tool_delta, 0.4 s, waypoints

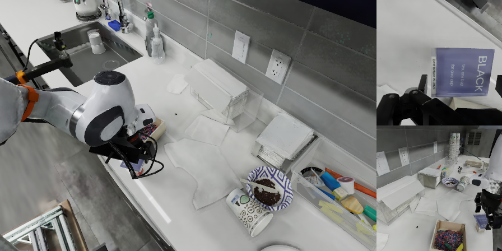R -179 692 439, 0 100 0, -96 0 27, 88. Camera 769, 0 76 64, 100 0 0

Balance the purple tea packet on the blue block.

R503501427500500500501
